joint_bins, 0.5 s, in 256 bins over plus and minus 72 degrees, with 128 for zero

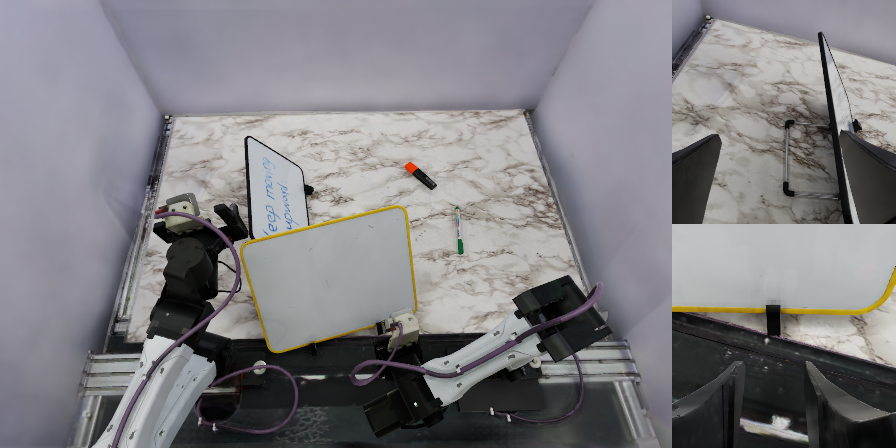R joints 112 90 45 -56 58 103, 36 -68 68, 82 22 -53, 27 -96 2, 42. L joints -18 25 25 -4 -25 -15, 262 293 245, 99 14 -7, 16 -96 23, 89. Camera -175 50 956, 50 -1 -87, -2 -100 0

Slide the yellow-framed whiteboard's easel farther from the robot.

112 127 116 164 129 99 119 128 128 128 128 128 128 255
